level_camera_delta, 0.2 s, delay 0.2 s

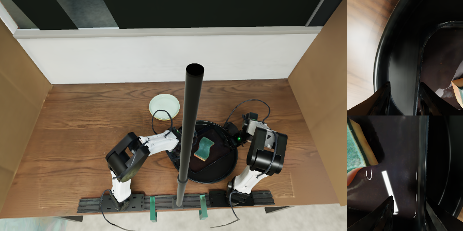R 297 956 442, -34 93 13, 82 22 53, 34. L 36 949 366, 9 99 5, 86 -10 51, 34. Camera 998, 1 84 54, 100 -1 0

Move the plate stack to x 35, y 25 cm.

R512429522506504498499 L501427509504500494500
